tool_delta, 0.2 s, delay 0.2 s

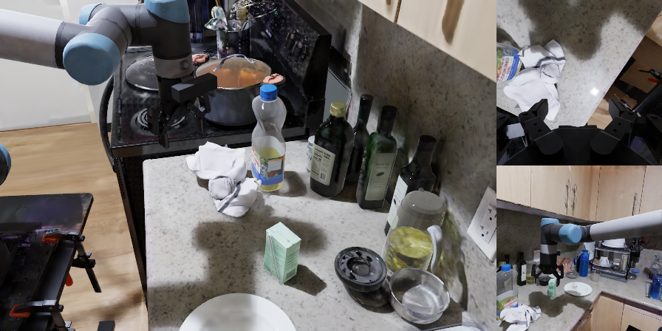R -146 503 781, 0 100 0, -74 0 -68, 85. Camera 719, 0 60 80, 100 0 0

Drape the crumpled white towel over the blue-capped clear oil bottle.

R505422564500499510500
